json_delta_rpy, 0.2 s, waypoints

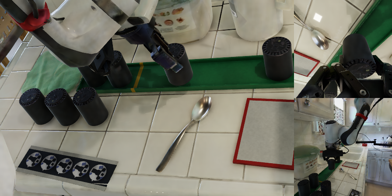R 629 105 107, 20 -28 -94, 85 52 3, 60. Camera 0 -202 708, 60 39 -70, 24 -92 -31

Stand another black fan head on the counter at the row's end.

{"arm": {"position": {"x": -32.9, "y": 29.5, "z": 11.9}, "rotation": {"roll": -0.4, "pitch": 1.2, "yaw": -0.3}, "grip": 0.22}}
